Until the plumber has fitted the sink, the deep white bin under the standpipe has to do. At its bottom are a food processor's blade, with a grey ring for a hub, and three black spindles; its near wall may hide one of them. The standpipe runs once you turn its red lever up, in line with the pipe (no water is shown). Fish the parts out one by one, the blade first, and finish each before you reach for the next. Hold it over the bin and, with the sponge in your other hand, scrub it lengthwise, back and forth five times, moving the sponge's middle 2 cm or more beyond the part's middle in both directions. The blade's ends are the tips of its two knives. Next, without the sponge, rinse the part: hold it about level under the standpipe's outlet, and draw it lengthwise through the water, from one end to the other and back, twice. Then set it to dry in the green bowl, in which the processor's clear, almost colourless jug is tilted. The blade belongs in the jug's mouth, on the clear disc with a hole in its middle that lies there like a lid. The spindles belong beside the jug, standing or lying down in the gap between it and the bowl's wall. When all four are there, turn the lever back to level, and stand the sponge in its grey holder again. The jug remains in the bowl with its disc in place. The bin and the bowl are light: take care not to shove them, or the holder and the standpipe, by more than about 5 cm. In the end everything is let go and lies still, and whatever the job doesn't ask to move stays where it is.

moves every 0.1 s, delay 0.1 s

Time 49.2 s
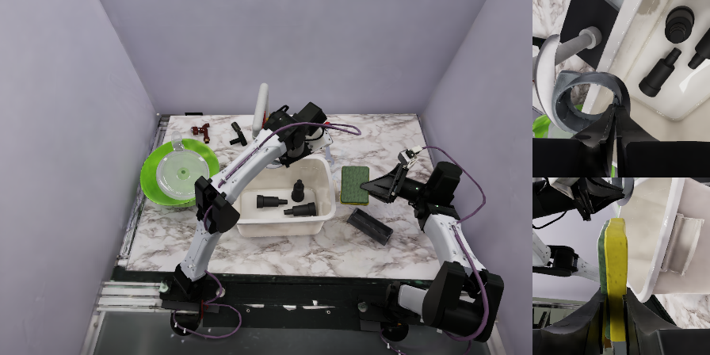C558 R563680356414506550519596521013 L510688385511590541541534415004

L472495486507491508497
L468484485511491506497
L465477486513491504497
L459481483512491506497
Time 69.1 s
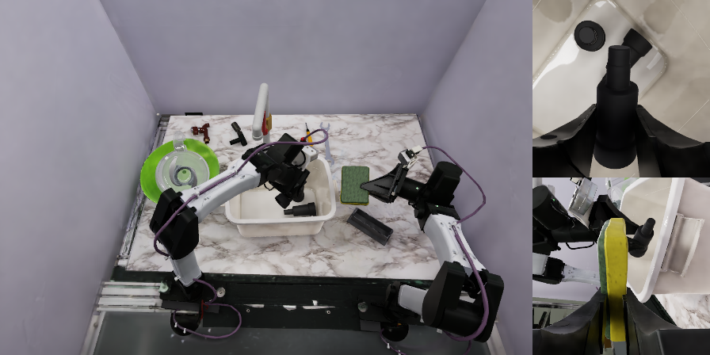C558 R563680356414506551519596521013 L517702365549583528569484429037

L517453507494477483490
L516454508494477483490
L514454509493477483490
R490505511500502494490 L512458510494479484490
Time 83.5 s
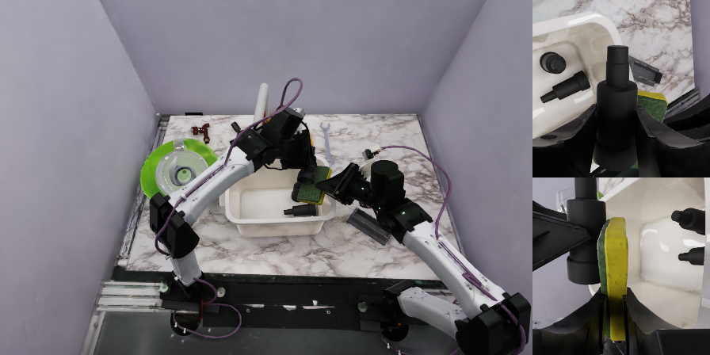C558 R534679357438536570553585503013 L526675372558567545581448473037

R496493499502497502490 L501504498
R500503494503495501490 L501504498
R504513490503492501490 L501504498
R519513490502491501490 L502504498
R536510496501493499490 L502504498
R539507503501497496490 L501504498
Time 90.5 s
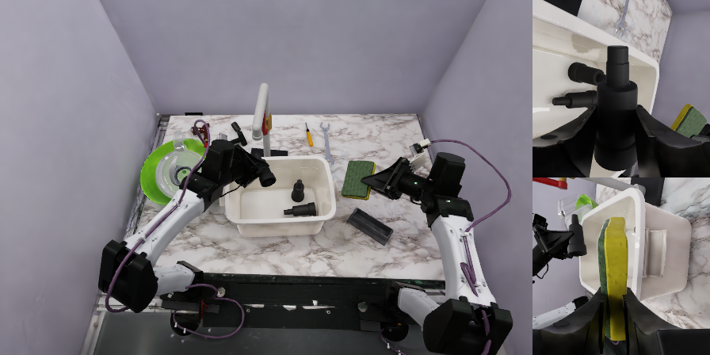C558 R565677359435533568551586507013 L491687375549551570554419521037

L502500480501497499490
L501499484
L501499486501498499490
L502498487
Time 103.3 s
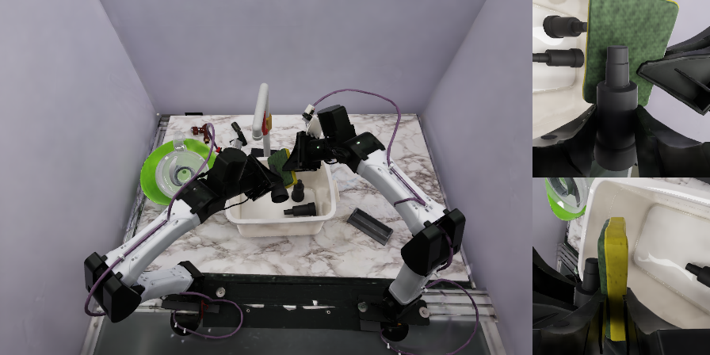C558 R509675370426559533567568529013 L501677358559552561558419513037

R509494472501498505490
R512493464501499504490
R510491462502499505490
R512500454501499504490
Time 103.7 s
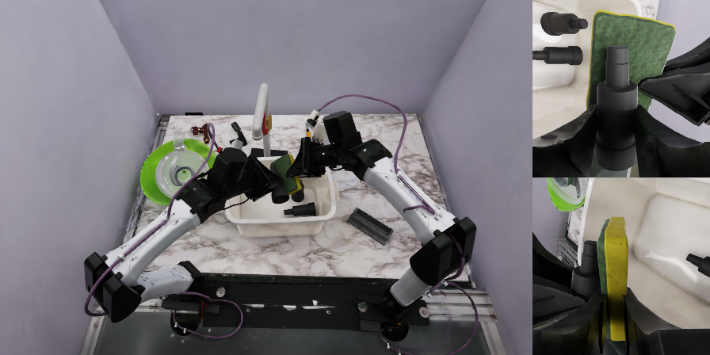C558 R513676363426558533567568530013 L502677357560552561558419513037

R508500462500499504490
R507497464501500504490
R505496463501501504490
R500497483500500504490
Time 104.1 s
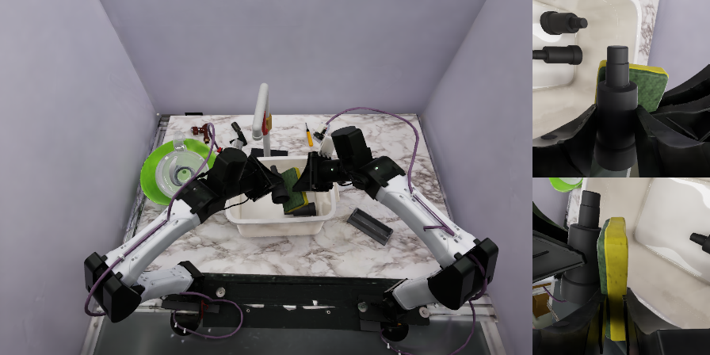C558 R516677352426558533567568531013 L502677357560552560558419512037

R495494506500500504490
R488491531500500504490
R484489543500500504490
R483485547501500505490
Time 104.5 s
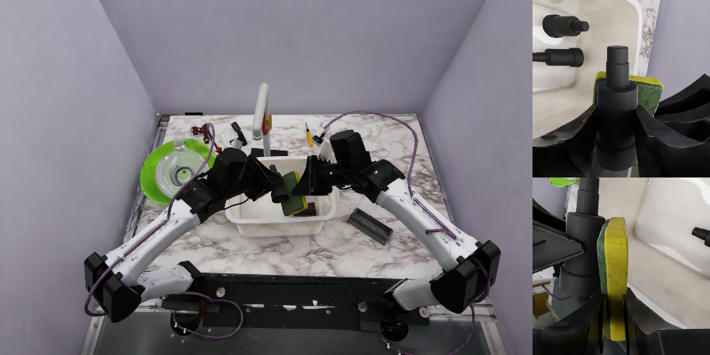C558 R515677353426559532567568530013 L501677358559552562558419513037

R488484532502499505490
R489484530502498505490
R488484530502498505490
R491485525501498505490
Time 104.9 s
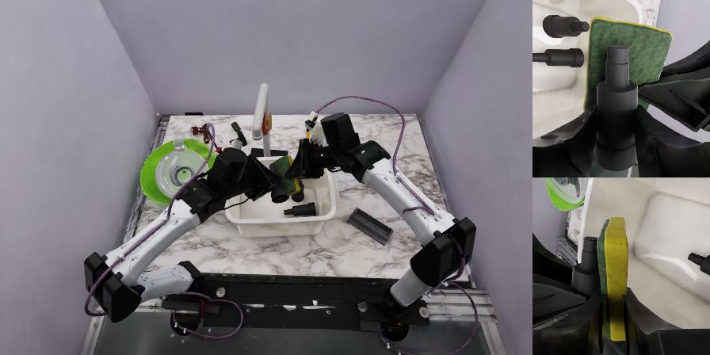C558 R511676365426559533567568529013 L501677358559552562558420513037

R498490502501498505490
R506493474501498505490
R508493472501498504490
R512493464501499504490
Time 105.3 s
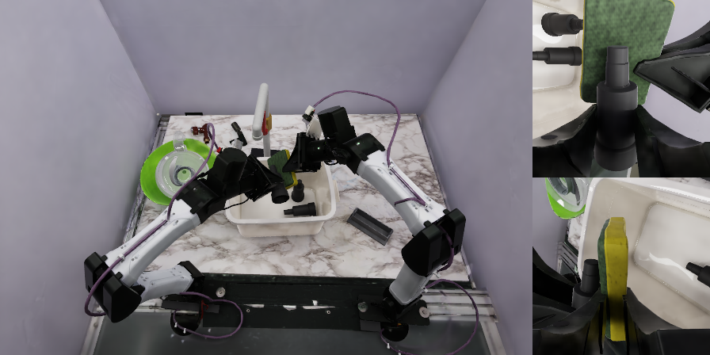C558 R510677368426559532567568529013 L501677357560552561558419513037

R510492462502499505490
R512502452500499504490
R508500460500499504490 L499500502
R507496463501500504490 L499501502
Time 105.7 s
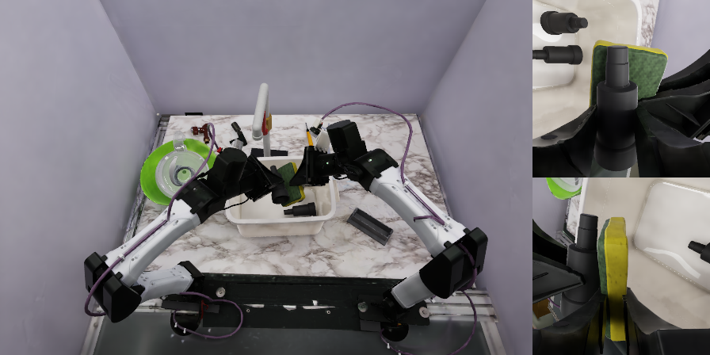C558 R515677356426559532567568531013 L502677357560552560558419513037

R506495464501501504490
R500497483500500504490
R494494506500500504490
R488491531500500505490
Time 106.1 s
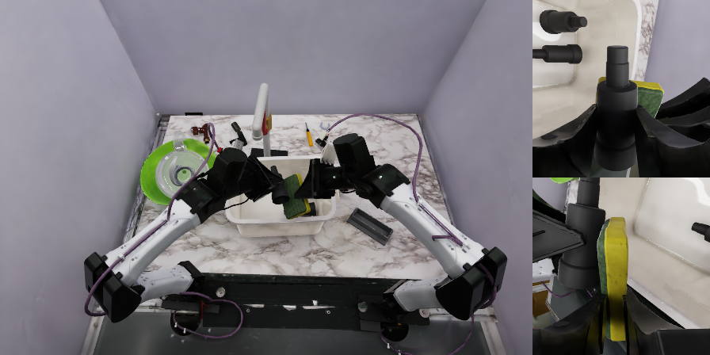C558 R517677348426559533567567531013 L502677357560552560558419513037

R484489543500500504490
R483486547501500505490
R488484532502499505490 L502500498
R489484529502498505490 L502500498
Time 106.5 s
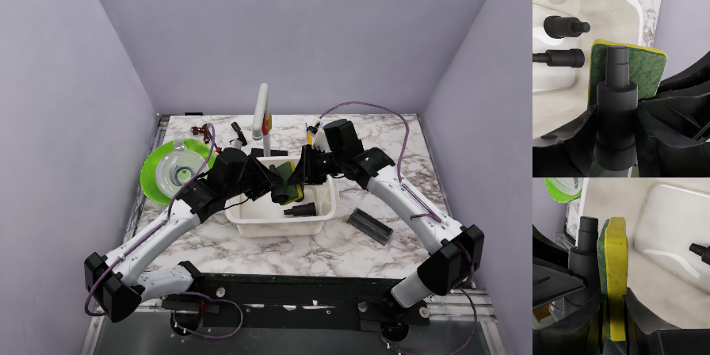C558 R512676362426559533568568529013 L501677358558552562558420513037

R488483530502498505490 L501500498
R491485525502498504490
R498490502502498505490
R506494475501498505490 L501500498
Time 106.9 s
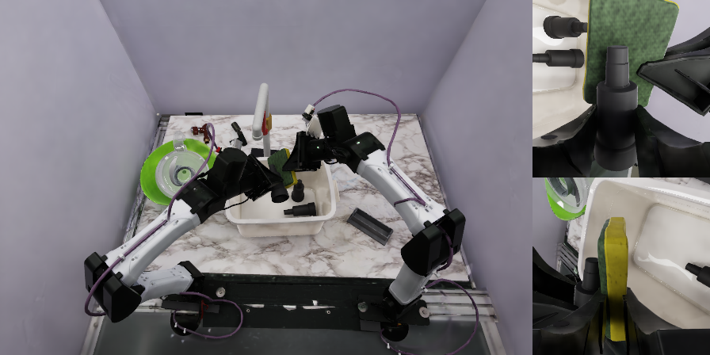C558 R509675370427559533568568529013 L501677358559552562558419513037

R508494472501498505490
R512493465501499505490
R509491465502499505490
R509498462501499504490
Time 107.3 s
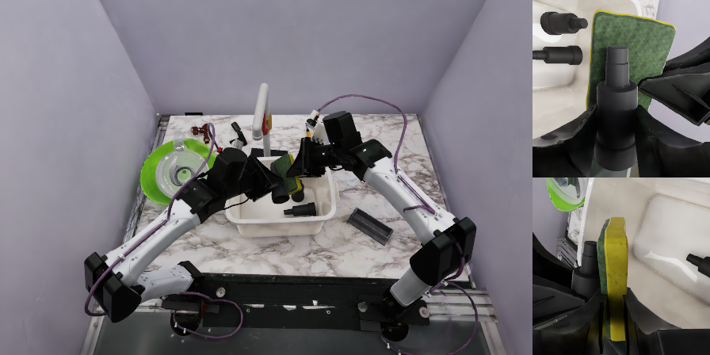C558 R513676362426558533567568530013 L502677357560552561558419513037

R507499465500499504490
R504498475500500504490
R502498478500500504490
R500499481500500504490
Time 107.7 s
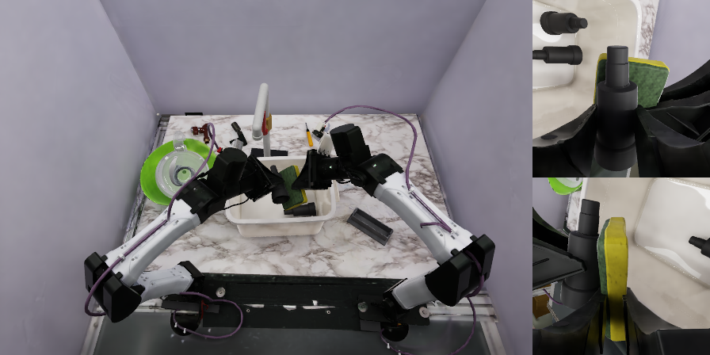C558 R515676355425558533566568531013 L502677357560552560558419513037

R500499481500500504490
R500498482500500504490
R500498483500500504490
R499498484500500504490
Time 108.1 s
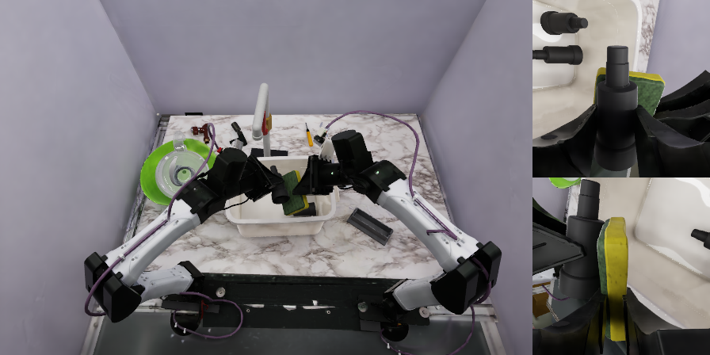C558 R516677350425558533566568531013 L502677357560552560558419513037

R499498484500500504490
R499498486500500504490
R499498489500501504490
R499497492500501504490
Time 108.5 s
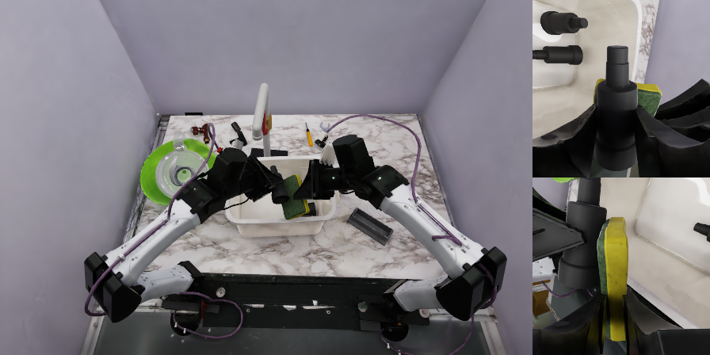C558 R516677348425558532566568532013 L502677357560552560558419513037

R498497494500501503490
R498498495500500503490
R499498495500500503490
R499498495499500503490
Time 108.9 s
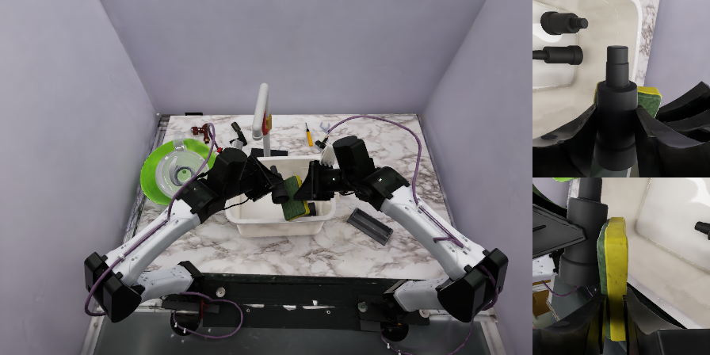C558 R516677347425558533566568531013 L502677357560552560558419513037

R499498495500500503490
R499497496
R498497497
R498497499
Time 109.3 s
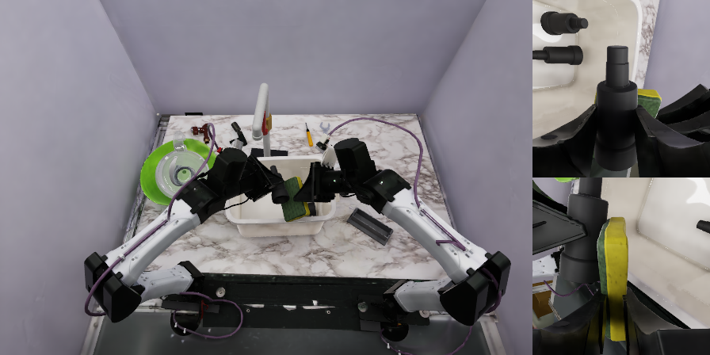C558 R517677346425557533565569531013 L502677357560552560558419513037

R498498499
R498498499
R498499499
hold
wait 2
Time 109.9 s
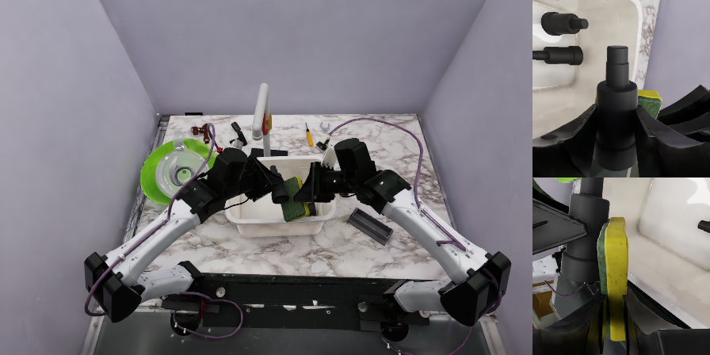C558 R516677346424556533565569531013 L502677357560552561558419513037

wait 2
R509507498500497501490
R518515497500494501490
R533513497499494500490
R544508500498494498490
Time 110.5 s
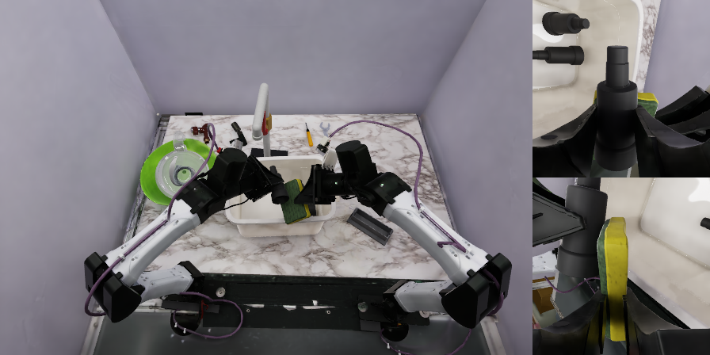C558 R518679344421554529561572533013 L501677357560553561558420513037

R547504503498496496490
R550504502497497494490 L497502505501497498490
R549500502497498494490 L493506511502495497490
R550494504498499495490 L491508515502493495490
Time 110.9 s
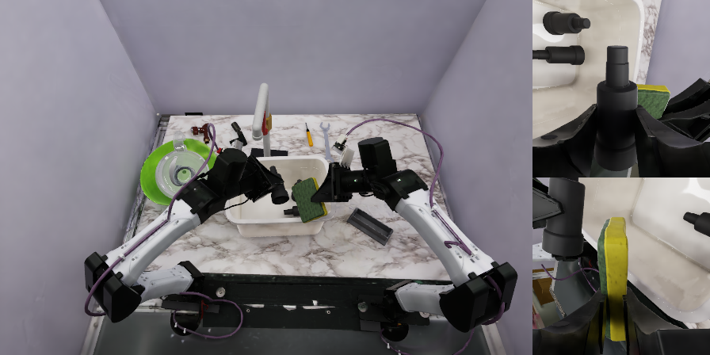C558 R530679347420553528560572534013 L501678357559553560558420514037

R551493506498500496490 L488507518503492495490
R551497506497500496490 L487505518504492494490
R550501506496500496490 L487506516504493495490
R550504507495501496490 L489501519504496495490
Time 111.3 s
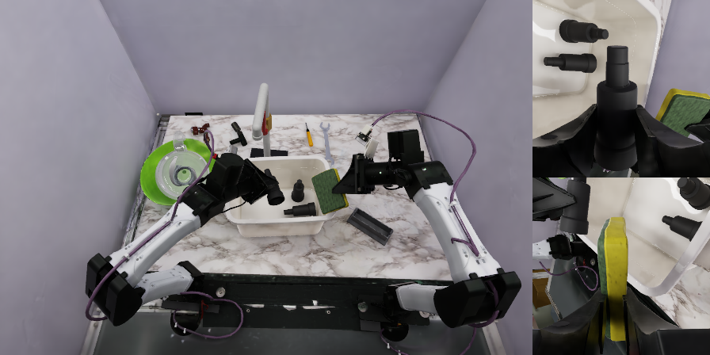C558 R546673351421552533561570536013 L496686361555554564556420520037

R549505507495502496490 L492495522504499496490
R545504505495502497490 L496489523505502496490
R531505500494501497490 L497491530504504498490
R517506494493499498490 L495490538504505499490
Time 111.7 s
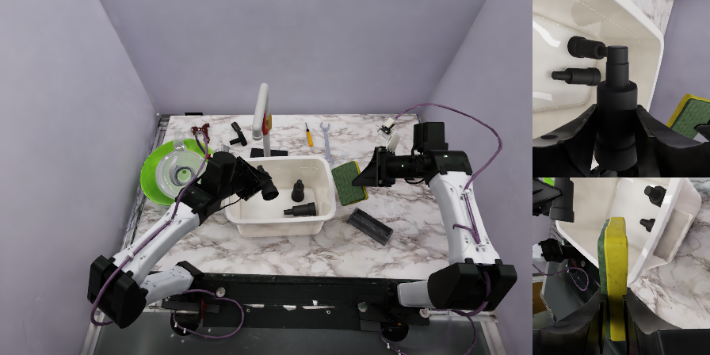C558 R559673356423553537564569534013 L492688367553554566554419523037

R508506492493499498490 L493486546506505499490
R506505492493499499490 L492479549508505498490
R506504494493500499490 L493477548508505497490
R506504495493500499490 L492478548508504498490
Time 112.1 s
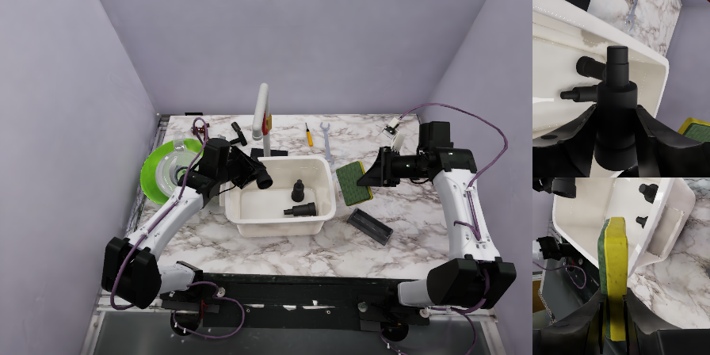C558 R559673355423553536564569535013 L488690378551556565555420526037

R505504495494501499490 L496479536508504498490
R504505495494501499490 L495481533507503499490
R503504495495501499490 L494482533507502499490
R502503497497501499490 L497482519506500499490
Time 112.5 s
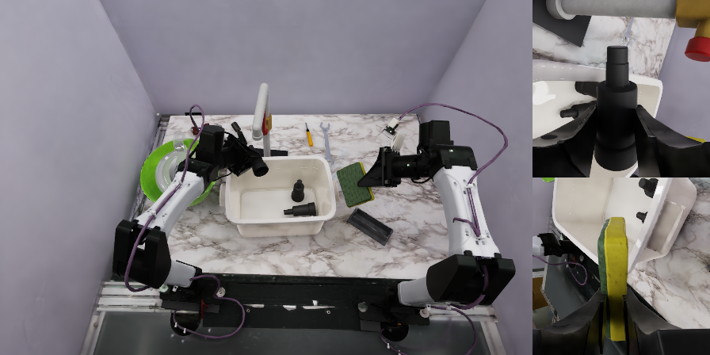C558 R560674354423554533563570533013 L485690389551555566554420525037

R502502499 L501486502505499499490
R502501500 L509488478504499499490
R502501501 L512489465504498499490
L515489458503498499490
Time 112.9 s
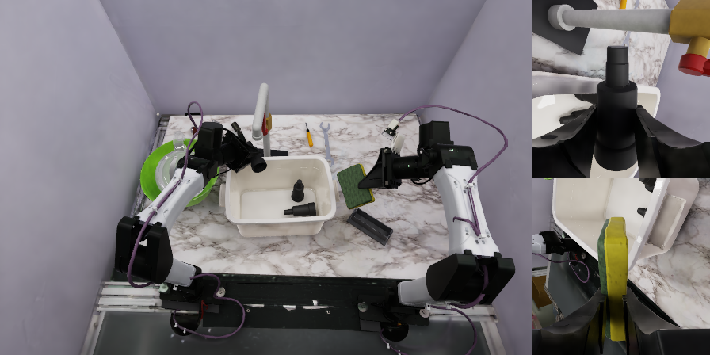C558 R560674354423555532563571531013 L485689389550555567554420526037

L514489458503498499490
L512494460501497499490
L511500459
L507502472498497500490
